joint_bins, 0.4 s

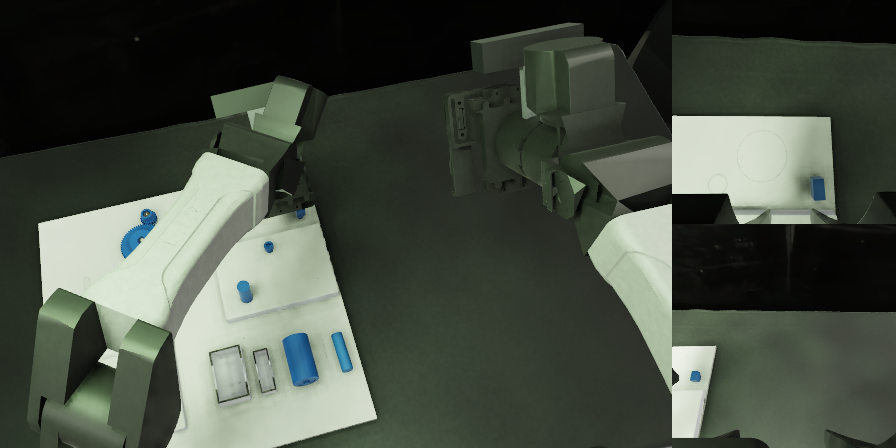R joints -1 73 72 -41 -1 0, 340 -254 227, 75 0 -66, -1 -100 -1, 74. L joints -36 129 112 -46 -19 -33, 435 -28 72, 54 1 -84, 3 -100 1, 34. Camera -2 -2 819, 46 -11 -88, -25 -97 -1

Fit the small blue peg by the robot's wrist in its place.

128 128 128 128 128 128 255 122 142 136 138 121 124 115
